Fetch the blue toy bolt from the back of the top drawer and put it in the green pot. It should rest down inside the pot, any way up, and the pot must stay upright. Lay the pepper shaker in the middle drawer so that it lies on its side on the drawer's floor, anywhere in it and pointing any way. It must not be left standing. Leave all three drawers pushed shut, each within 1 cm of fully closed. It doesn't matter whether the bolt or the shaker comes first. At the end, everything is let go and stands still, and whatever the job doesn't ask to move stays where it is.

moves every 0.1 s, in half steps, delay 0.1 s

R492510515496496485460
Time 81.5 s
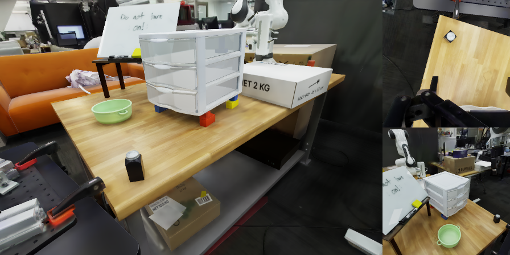C528 R479485354480597486417490555084e394396297

R486520532492490471460
R478530546487486458460
R467536550486484450466
R464534546487484448476
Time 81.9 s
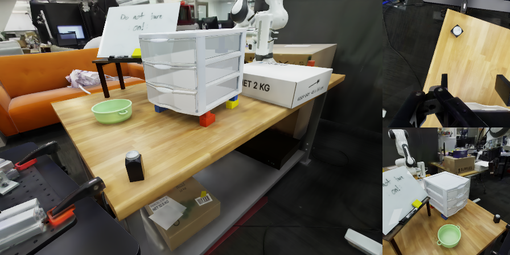C528 R478489361495598480414506550052e392396297

R466532542487484446486
R471530539489484446495
R473530539489484446500
R475530539491484446500
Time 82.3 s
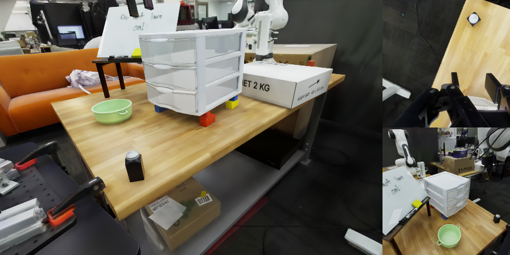C528 R473494369521594473414531541038e387396297

R477528539491484446500
R479526540491482448500
R480524542493482449500
R482524544493482449500
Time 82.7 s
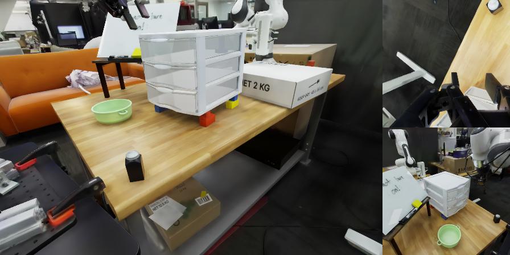C528 R470498375547583470423555531038e384397299

R486524547493482449500
R488526549492482451500
R489526551492482451500
R492524549490482450500
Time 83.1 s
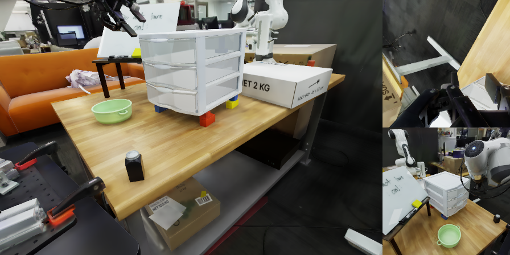C528 R468501383569567473436574522038e385397304

R492522547490484450500
R494518548491484448500
R494516550491484448500
R493514554491484448500
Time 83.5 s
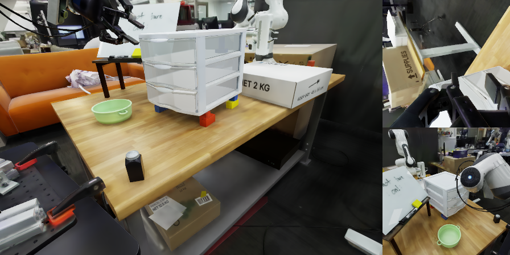C528 R466505389585547477455588513038e389397314

R492514560491484448500
R496510550495488463500
R496512548494490467500
R498506544496490467500
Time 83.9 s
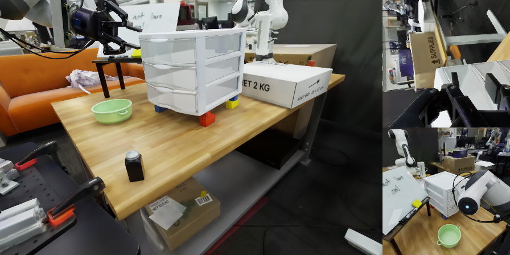C528 R465507394594528482473596506038e396399326

R498502544496490467500
R495504536497492475500
R496504532497492477500
R496500530497494477500
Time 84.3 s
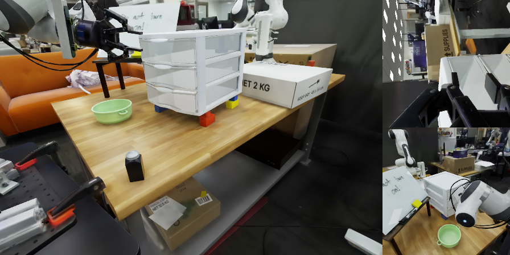C528 R464508398598516485485599502038e401403335

R496498528497492477500
R494500529499492478500
R494500528499492478500
R497500524499494480500
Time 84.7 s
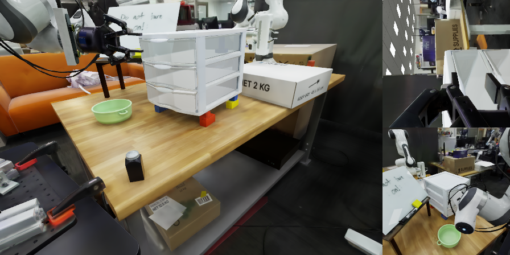C528 R463509401599506489494600500038e403406340

R500498518500496486500
R502496514499498490500
R505492511501498492500
R503488508501498492500
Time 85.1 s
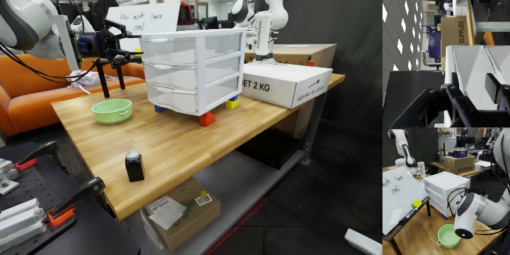C528 R463510403599503490497600499038e405408344

R503488508501498492500
R503490508501498494500
R501494506
R501496504
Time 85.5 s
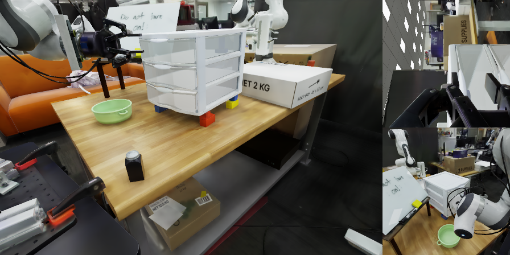C528 R463509403600501490499600500038e405408345

hold
hold
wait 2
R524502515
R550504533
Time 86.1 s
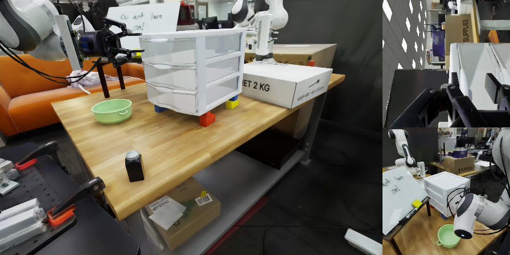C528 R464508404600500491500600500038e405409345

R567506543
R566512537
R557516530497502506500
R538516521497500508500
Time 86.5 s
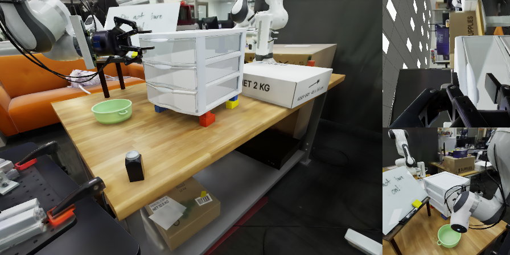C528 R472508409599497490503600502038e408411347

R525514513495500507500
R513512510495500507500
R509510507495500507500
R507510505495498507500
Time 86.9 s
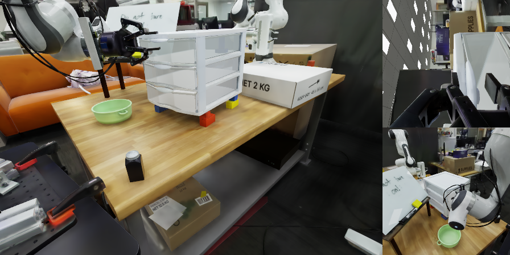C528 R475508410599497490503600502038e409412349

R508508503495498507500
R508508503495498507462
R508508501495500507462
R506506501497500508465
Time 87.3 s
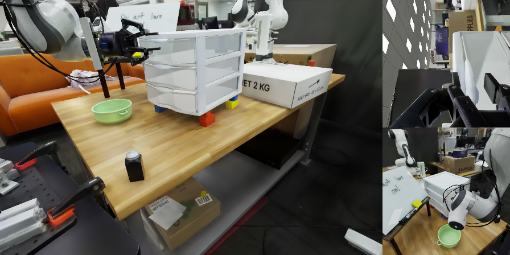C528 R475509411600498490502600501026e409412349

R504502501497500506475
R502500500499500504485
R500506500499500504490
R498506500499500504490
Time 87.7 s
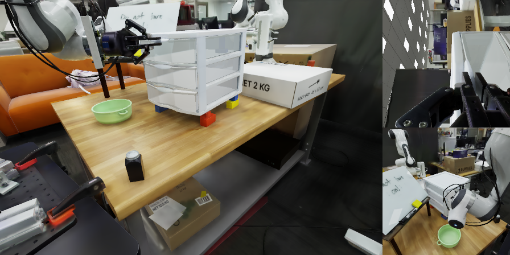C528 R476509411600499490501600500010e410412348

R498506500499500504490
R498506500
R498506498
R498506498
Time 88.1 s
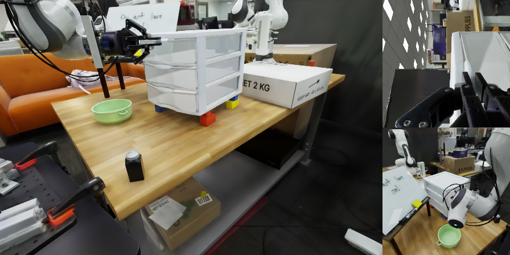C528 R476509411600499490501600500010e410412348

R498506498
R482506480
R467506461
R447506439
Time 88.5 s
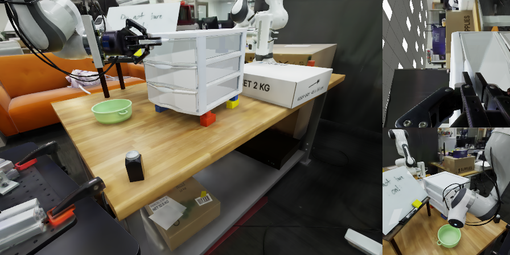C528 R476509411600500491500600500010e409411347

R430506418
R425506412
R419504407
R418504405
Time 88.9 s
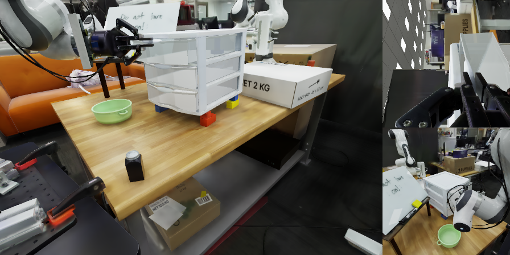C528 R468509402600501491499600499010e406408343

R421504409
R419504407
R417504407
R423504411
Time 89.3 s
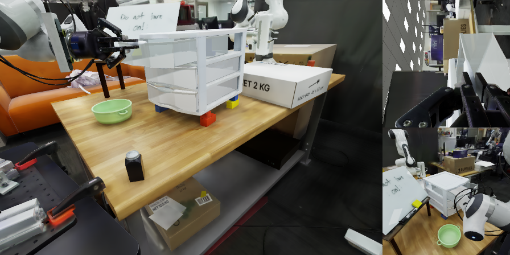C528 R460509391600502490498600499010e400404338

R421504411
R421504411
R424504416
R422504413
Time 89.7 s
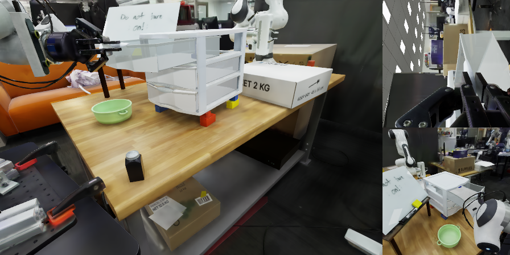C528 R450509381599502490498600499010e394402333

R428504418
R433502425
R443500438
R452500447
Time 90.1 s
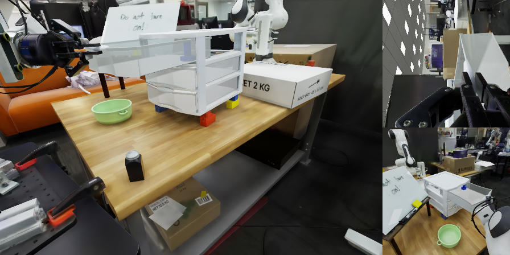C528 R442509371599502490498600499010e390400329

R458500454
R463500461
R466498465
R470498468
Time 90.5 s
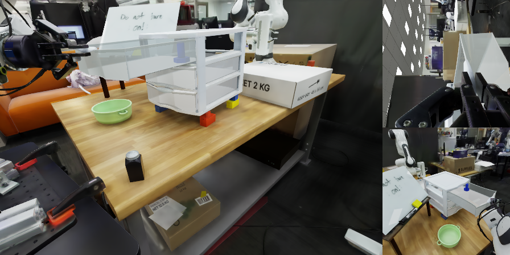C528 R438509367599501490498600499010e387400327

R471498472
R473498472
R473498472
R473498474
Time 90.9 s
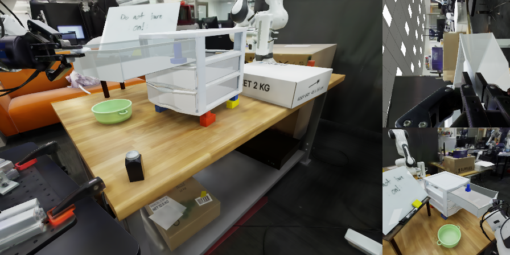C528 R437510364599501490498600499010e386400326

R477498477
R480498481
R484498486
R485498488
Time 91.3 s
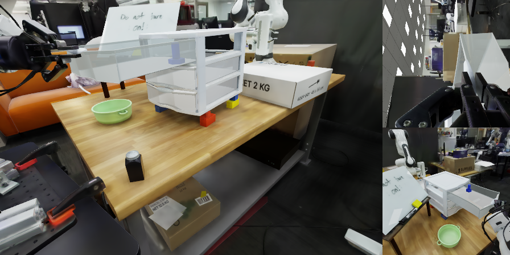C528 R436510363599501490498600499010e385399325

R485498488
R487496490
R491496495
R494494499
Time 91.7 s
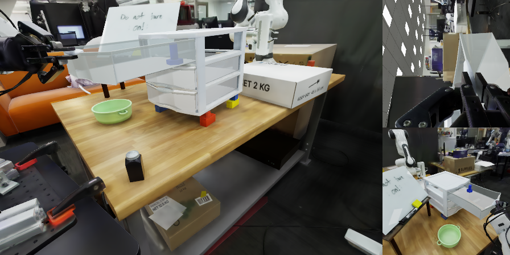C528 R434510361599501490499600499010e385399325

R498494504
R501492504
R501494504
R503494504
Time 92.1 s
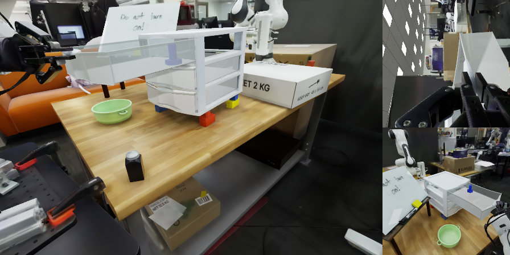C528 R433510361600501491499600500010e384399325

R504494502
R504496502
R504496502
R504498502
R504498502
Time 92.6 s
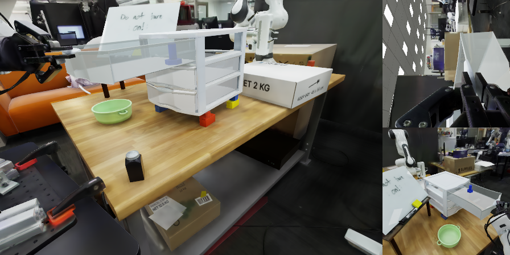C528 R433509361600500491500600500010e384399325

hold
hold
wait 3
R502502502500498500528
R500502502500498500528
